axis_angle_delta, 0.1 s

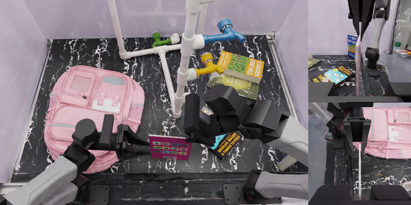R 105 -69 259, 8 72 -69, 99 -11 0, 3. L 112 62 169, -7 -100 -2, -100 7 2, 27. Camera -175 17 953, 51 2 -86, 0 -100 -3

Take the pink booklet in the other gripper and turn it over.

right gripper: 0.0
left position: 0.5 -1.2 0.7; rotation: -0.47 -0.47 0.75 1.9; gripper: 2.7
